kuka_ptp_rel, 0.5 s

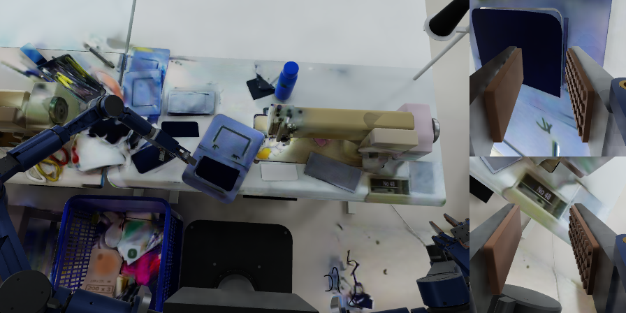R joints -87 71 149 -97 146 -28, 230 -503 315, 55 0 -84, 51 -80 33, 30. L joints 20 44 -70 37 -63 13, 423 188 56, -25 -59 -77, 31 70 -64, 26. Camera 144 20 1174, 26 1 -97, 5 -100 0

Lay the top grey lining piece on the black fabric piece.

R: GRIP(31.4)
L: PTP_REL {A1 -1.51, A2 -1.90, A3 -0.89, A4 -0.35, A5 -1.47, A6 -0.49}
L: GRIP(30.0)
